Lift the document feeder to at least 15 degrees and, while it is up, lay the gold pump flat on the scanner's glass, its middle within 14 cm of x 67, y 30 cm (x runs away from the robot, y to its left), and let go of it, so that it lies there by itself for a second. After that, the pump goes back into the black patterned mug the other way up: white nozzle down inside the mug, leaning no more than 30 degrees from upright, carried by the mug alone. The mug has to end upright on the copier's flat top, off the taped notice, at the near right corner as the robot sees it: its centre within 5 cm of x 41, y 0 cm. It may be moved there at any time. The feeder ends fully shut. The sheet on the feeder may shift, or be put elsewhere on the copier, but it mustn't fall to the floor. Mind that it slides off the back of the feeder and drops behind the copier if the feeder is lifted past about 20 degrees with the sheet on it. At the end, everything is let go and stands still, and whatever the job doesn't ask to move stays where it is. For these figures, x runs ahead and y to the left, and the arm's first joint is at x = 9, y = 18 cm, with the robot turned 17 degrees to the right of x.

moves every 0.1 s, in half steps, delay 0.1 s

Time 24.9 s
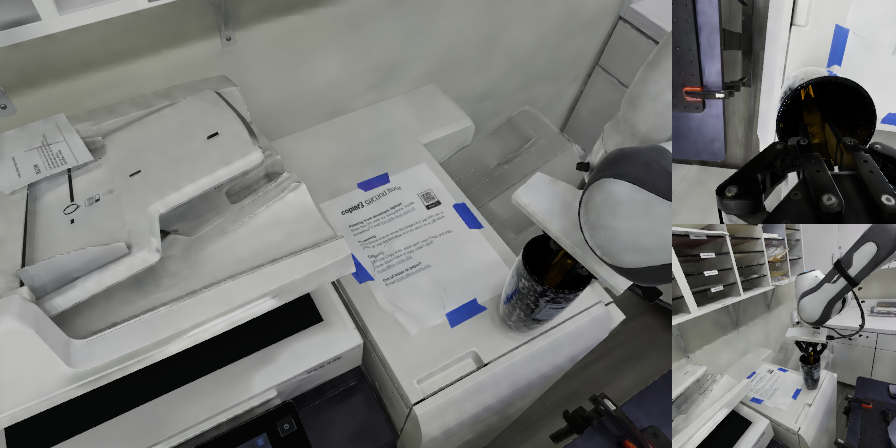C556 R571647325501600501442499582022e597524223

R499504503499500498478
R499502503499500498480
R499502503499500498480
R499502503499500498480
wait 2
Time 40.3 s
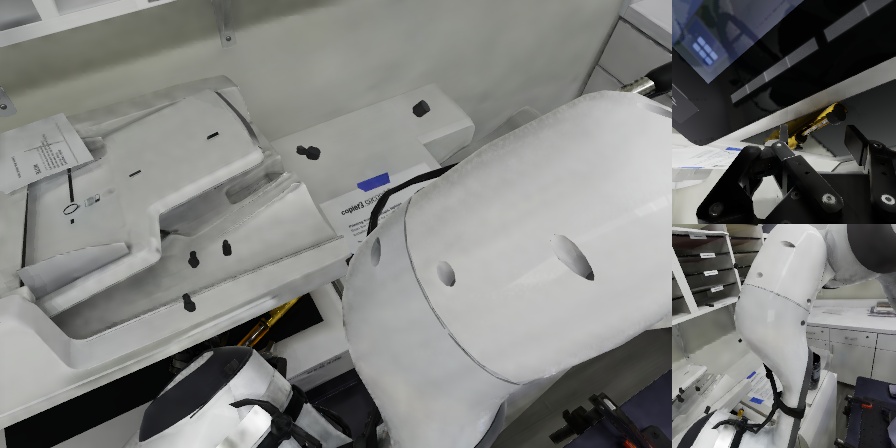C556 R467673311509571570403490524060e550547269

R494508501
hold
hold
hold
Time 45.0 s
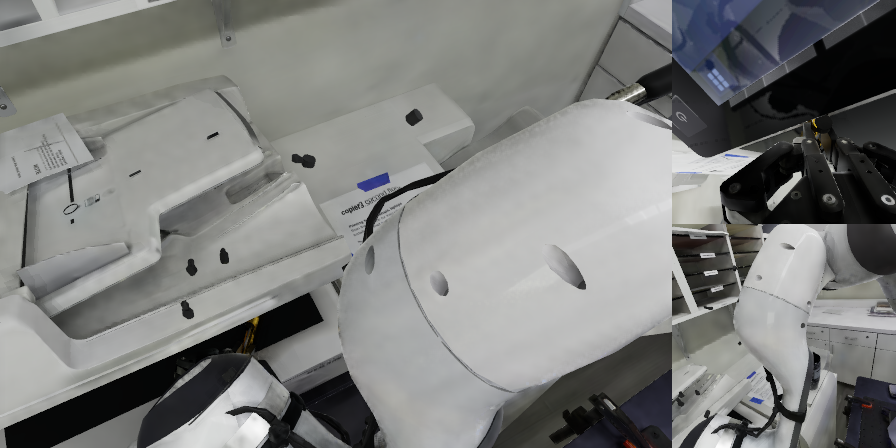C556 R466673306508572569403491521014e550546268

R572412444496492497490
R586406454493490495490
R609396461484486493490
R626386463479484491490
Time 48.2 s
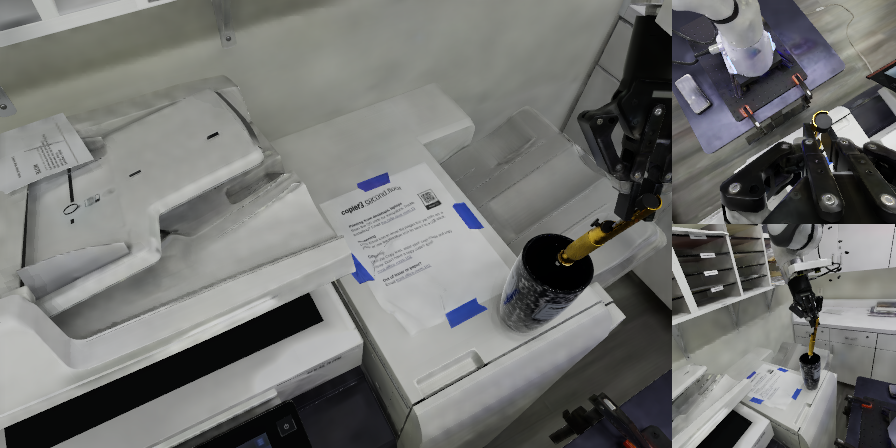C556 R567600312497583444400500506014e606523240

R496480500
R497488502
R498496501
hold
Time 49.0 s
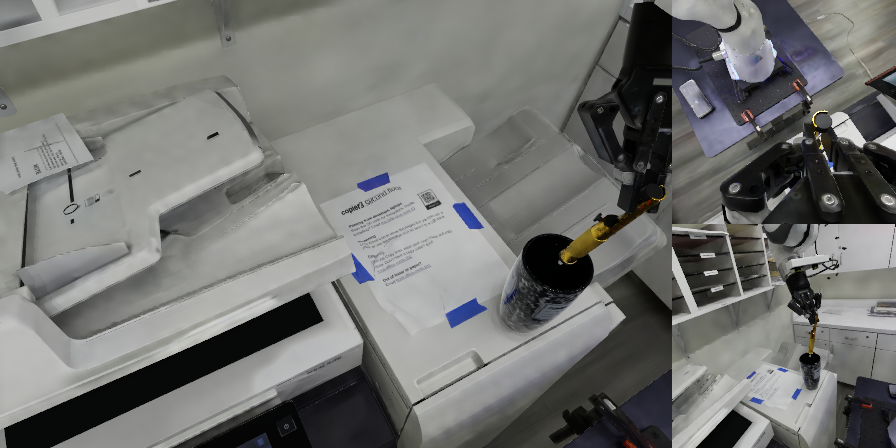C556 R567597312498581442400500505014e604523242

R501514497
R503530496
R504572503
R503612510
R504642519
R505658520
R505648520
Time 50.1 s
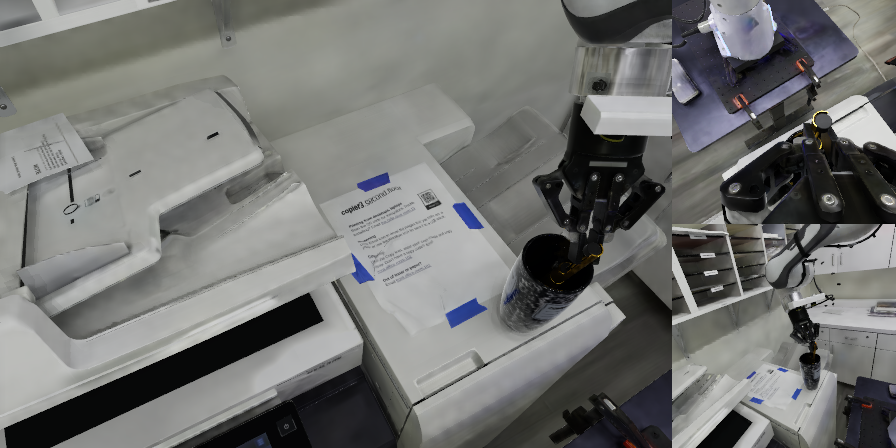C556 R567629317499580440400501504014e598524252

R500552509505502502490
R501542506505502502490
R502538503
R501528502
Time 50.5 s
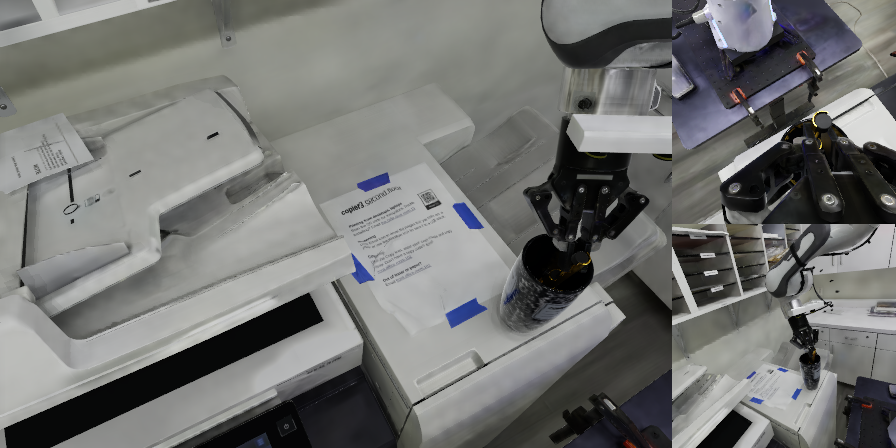C556 R567635318499580440400501504014e596525256

R501520502
R502514499505500504520
R502512499505500504520
R502512499505502502520
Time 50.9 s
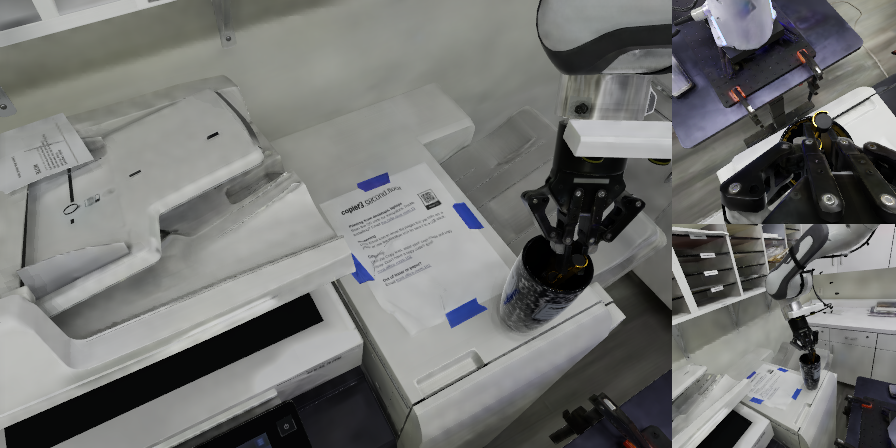C556 R567637318499580440400501504018e595525257

R502512499505502502512
R501510497
R500506496
R497500495
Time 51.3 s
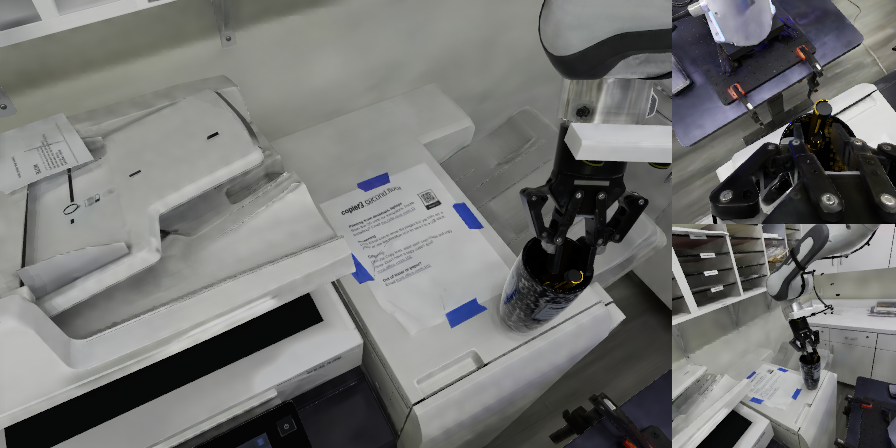C556 R568638319498581441400501505034e595525257

R497498495
R498496497
hold
hold
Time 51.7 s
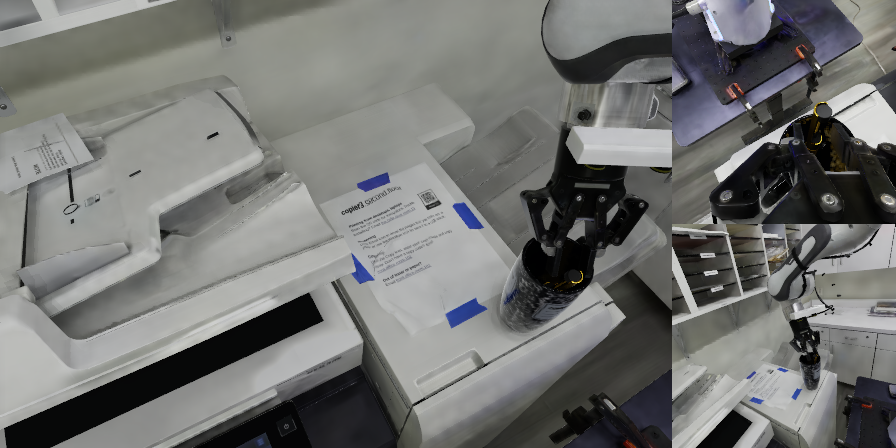C556 R567638318497582442400500505034e596525256

hold
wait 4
R501488511
R502476520
R498456533
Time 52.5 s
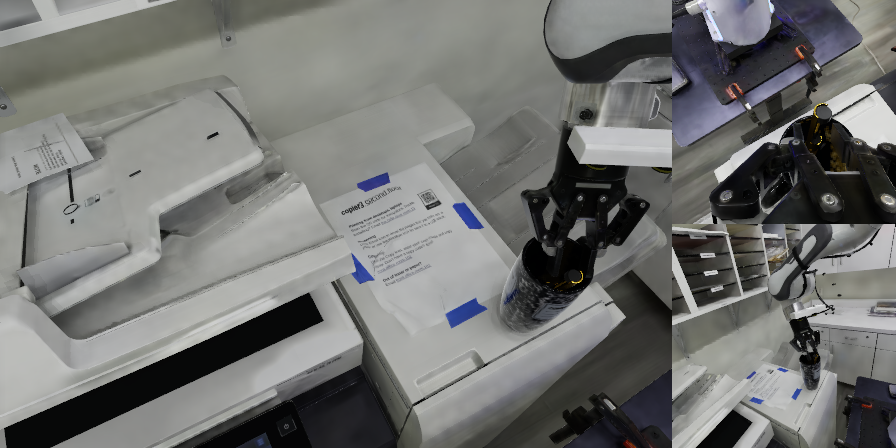C556 R567638318497582443400499505034e596524255

R496440541
R478440531502494499500
R461448517503492498500
R422452500511486499500
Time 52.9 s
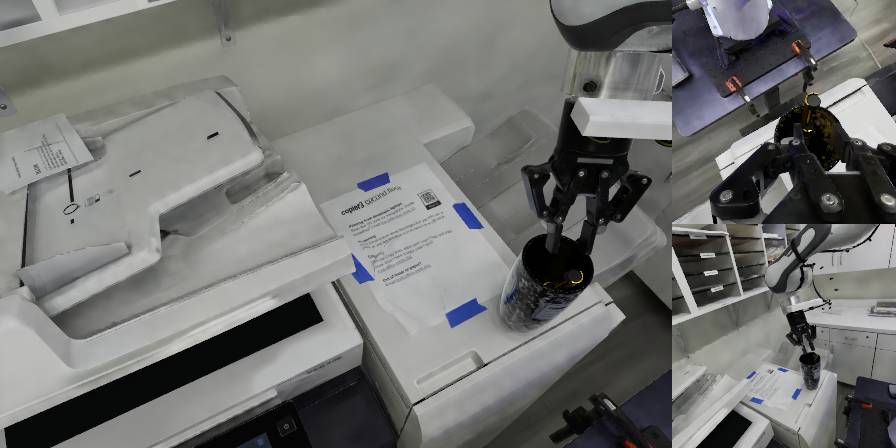C556 R566632323496584445400498504034e596524255

R390450488516480500500
R359446483523476501500
R343444483531476503500
R337446484534476504500
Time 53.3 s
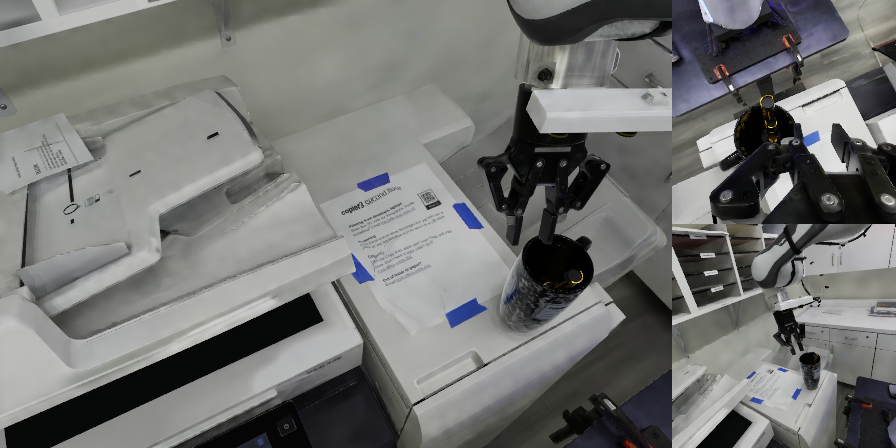C556 R553627322500587451400497494034e596524252

R337448484534476504500
R336454487534474504500
R337460491536472503500
R334472495538472502500
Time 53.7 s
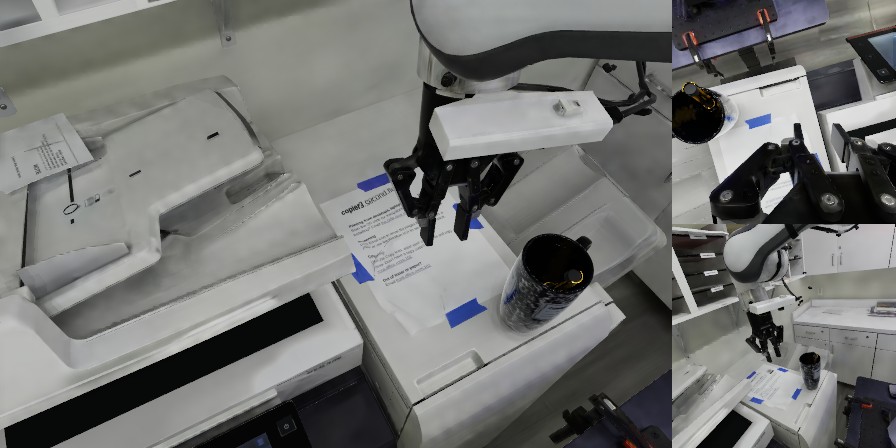C556 R523618318502595470403495477034e594523247

R332484496538472502500
R344502501533476502500
R356518505529478502500
R382528511523482501500
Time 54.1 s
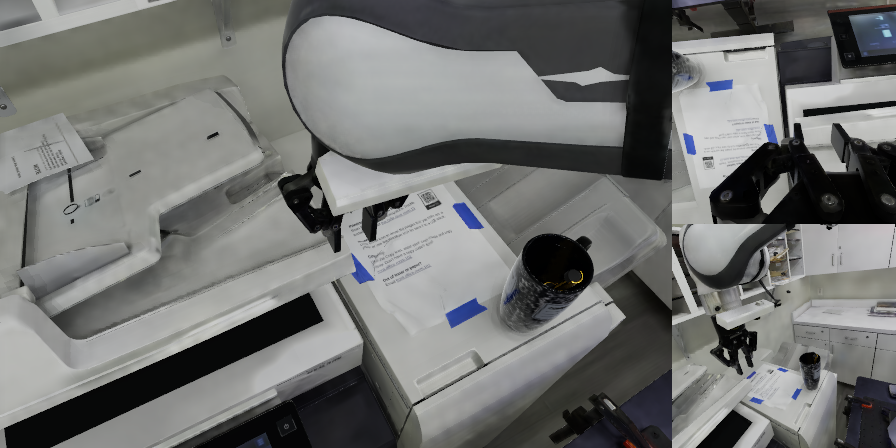C556 R499615315500599489408496462034e590523246

R403532516518486499500
R434544517512492498500
R456554516507496496500
R476566511504498495500
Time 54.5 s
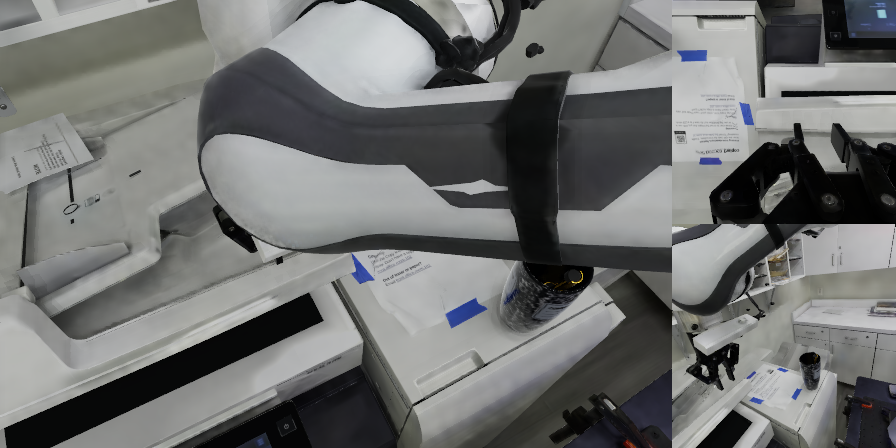C556 R485619315498600499411498454034e583525249

R489574504
R501584493
R508590482
R514594476
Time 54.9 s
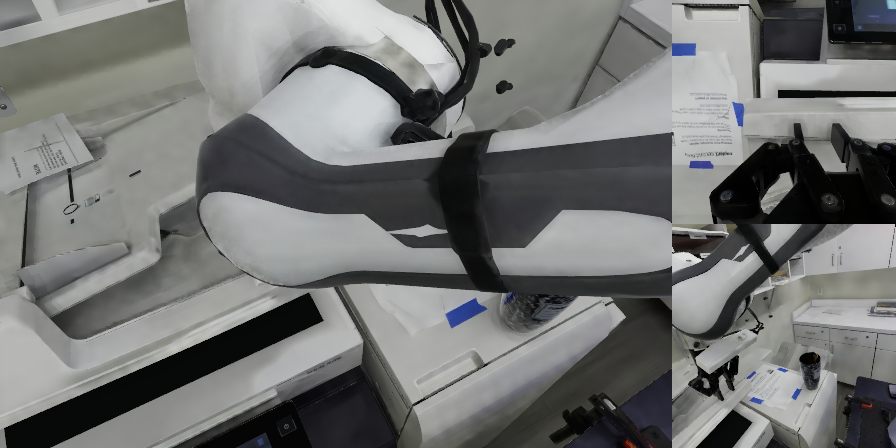C556 R483629315498600499411498454034e580526251

R517598472
R518606471
R517612472
R516612475
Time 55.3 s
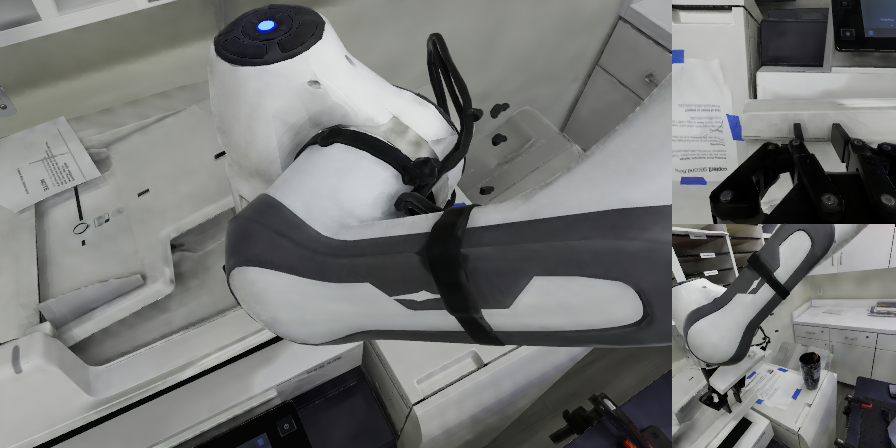C556 R485640312498600500411498454034e578526252

R513610479
R513600481
R510592485
R509576488
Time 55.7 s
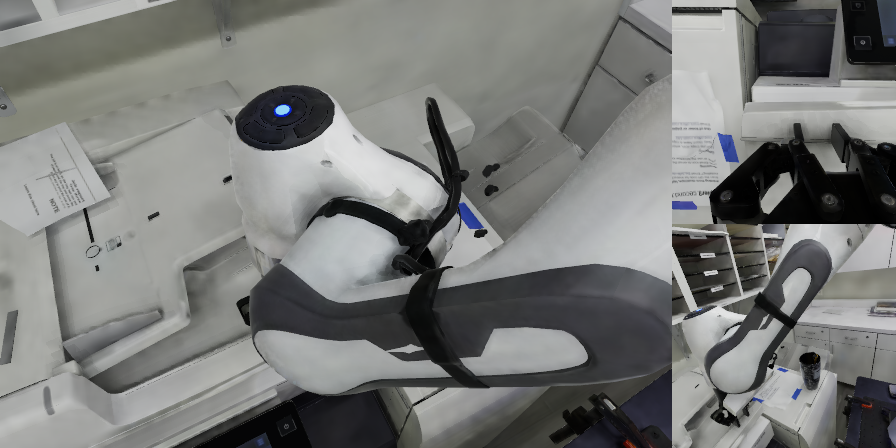C556 R486652309498600500411498454034e575528254

R508564491
R508552493
R506542494
R505538497
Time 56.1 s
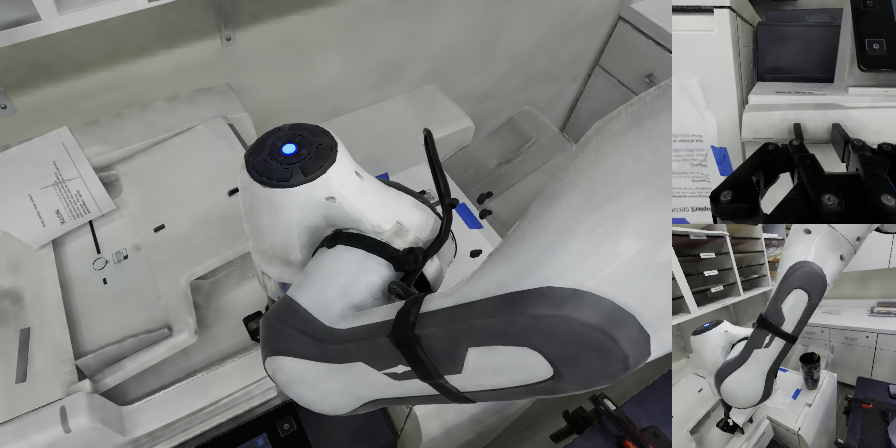C556 R487661308498600500411499454034e572529256

R505536497
R503536498
R503536498
R503536498
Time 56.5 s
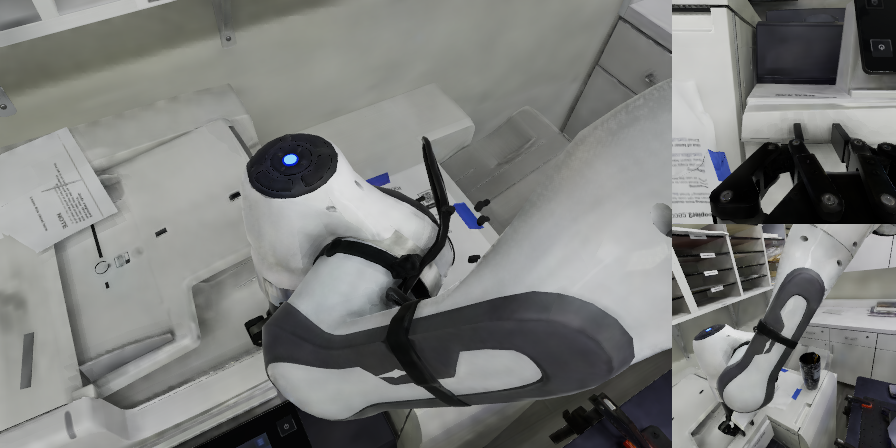C556 R487663307498600500411499454034e571530257

R503536498
R503536498
R503534498
R502532499
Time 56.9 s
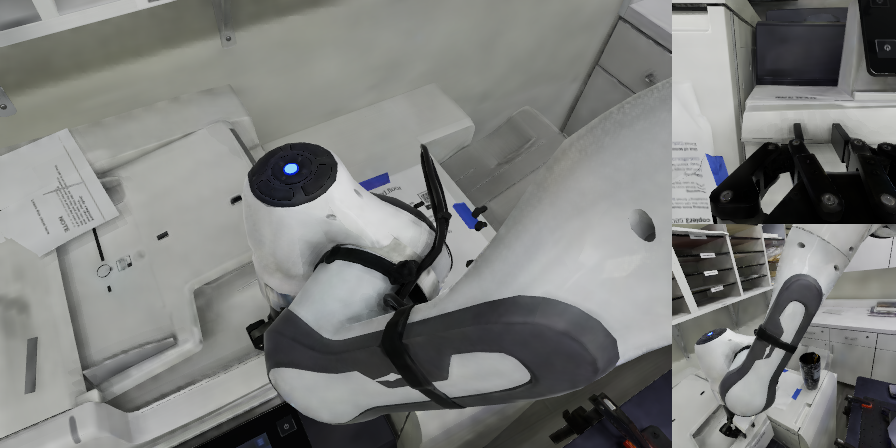C556 R487666307499600500411499454034e570530257

R502530499
R503528501
R503526501
R503526501
R503526501
R503526501
R503528501
R503526501
R503526501
R503516498
R505504497
R507472492
R509438488
R512406484
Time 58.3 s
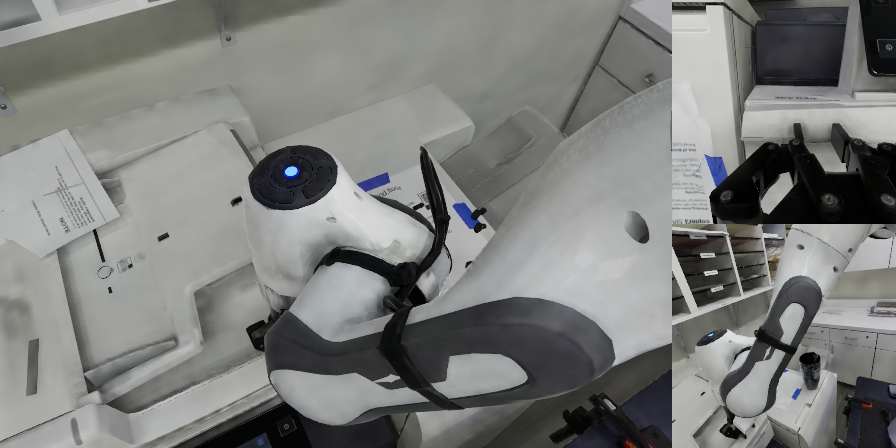C556 R487666307498600500411499454034e570530257

R516386480
R517392477
R517406477497502495500
R514434480497502495500
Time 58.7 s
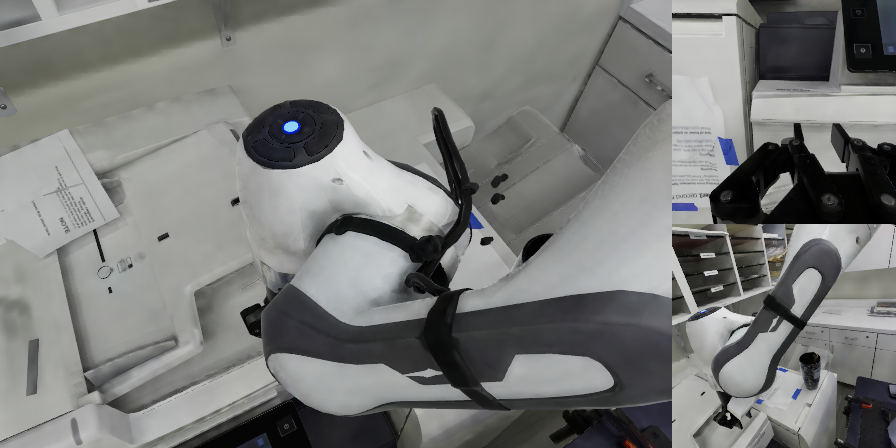C556 R488651306498600502412499453034e578527252

R511458482496502493500
R509480483494502494500
R507494487494502494500
R505498488494502494500
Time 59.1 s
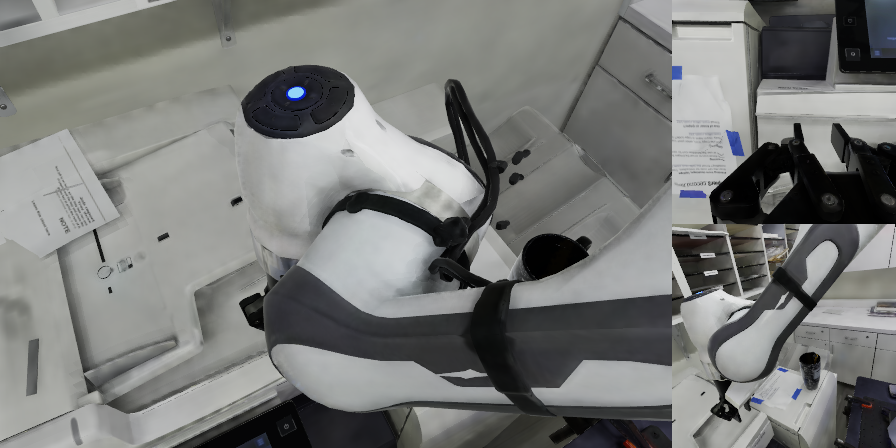C556 R489644305497600502412499453034e582525249

R505500488494502494500
R505500488494502494500
R505500488494502494500
R502498492497502495500
hold
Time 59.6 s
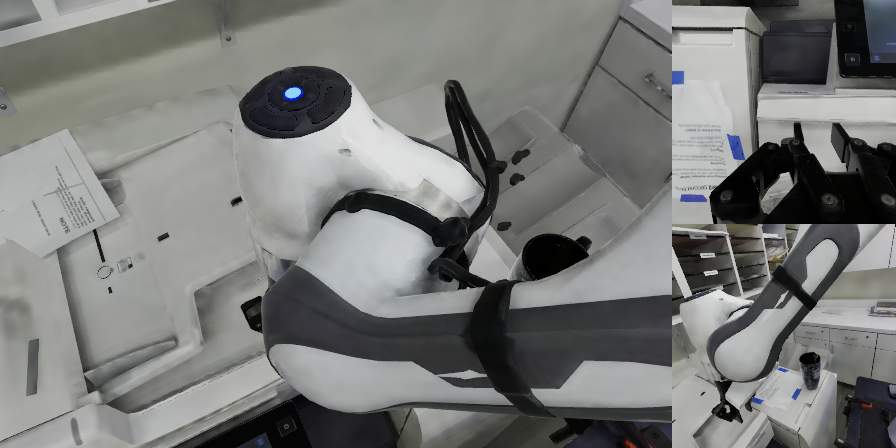C556 R489644304499600501412499453034e582525248

hold
R500500504
R501502506
R500504504
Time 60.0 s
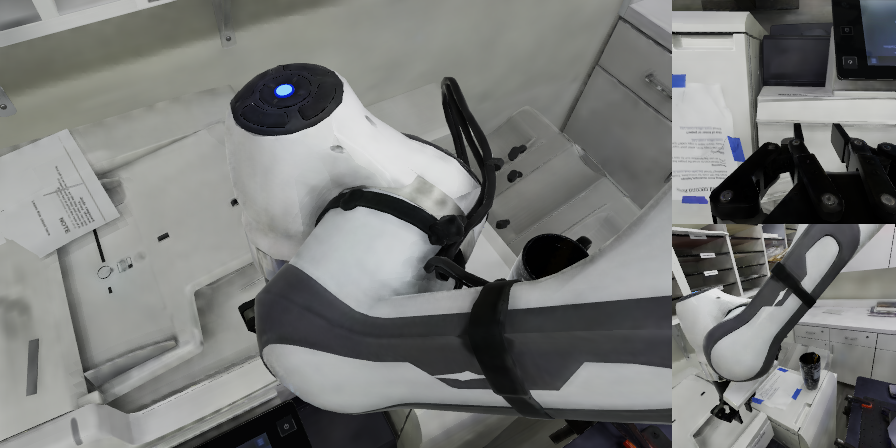C556 R489643303500600500411500454034e582525248

R499504503
R498504501
R498504501
hold
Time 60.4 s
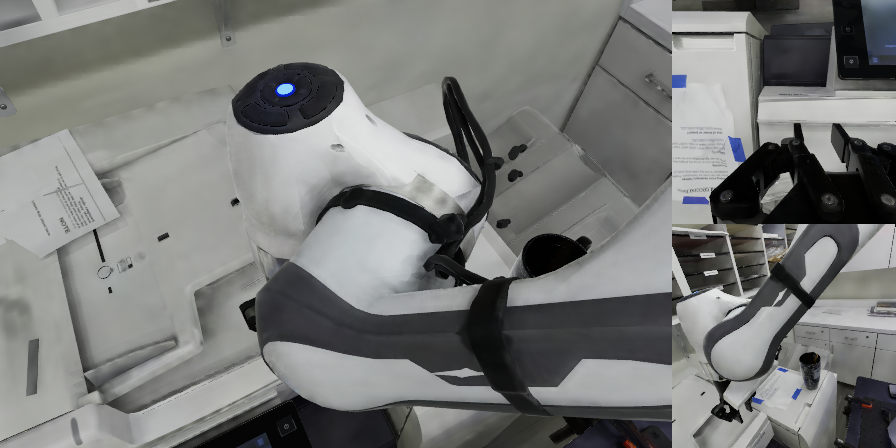C556 R489644303500600500411500454034e582525249

hold
hold
hold
hold
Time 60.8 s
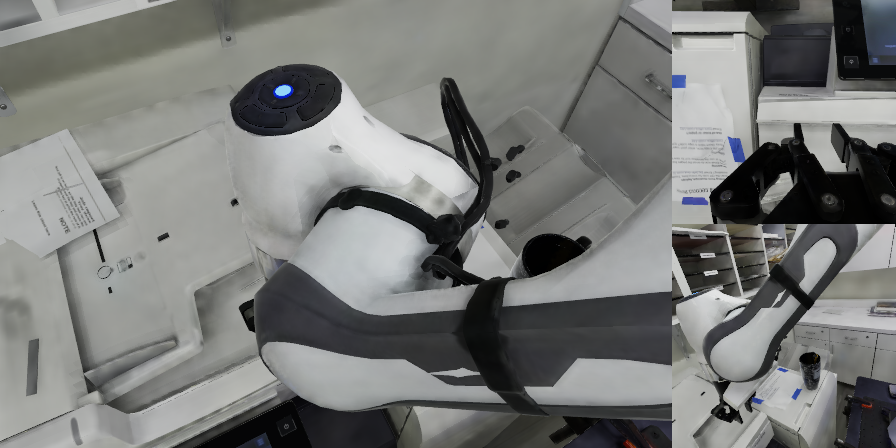C556 R489644303500600500411500454034e582525249

hold
hold
hold
hold
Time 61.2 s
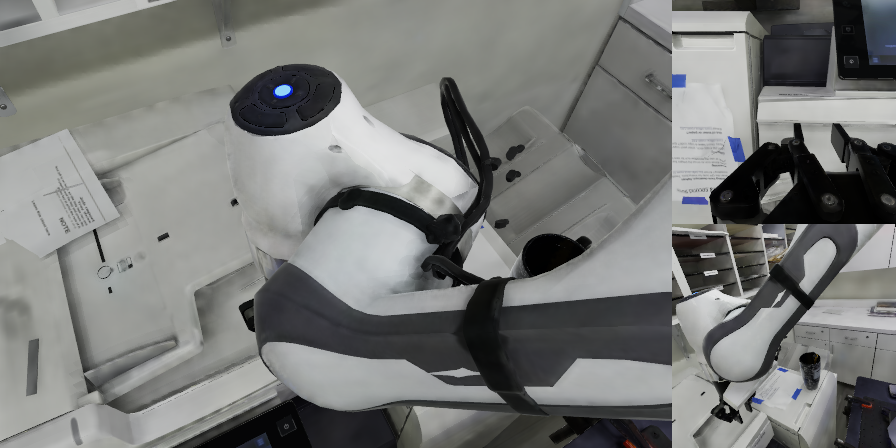C556 R489644304500600500411500454034e582525249

hold
hold
hold
hold
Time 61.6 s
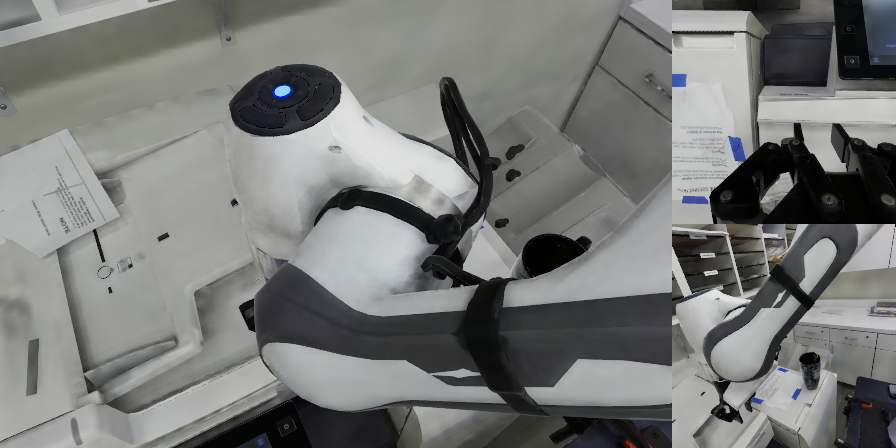C556 R489644304501600500411501454034e582525249

done
